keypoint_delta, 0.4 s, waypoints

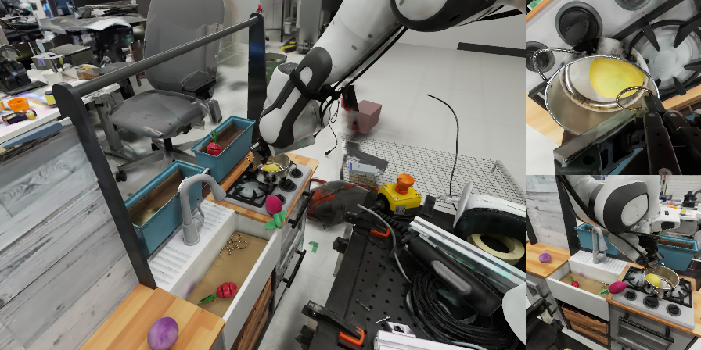R 3 566 826, -19 95 26, -85 -3 -52, 3. Camera 695, 0 60 80, 100 0 0

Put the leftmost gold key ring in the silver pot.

R503547586506500499511500508
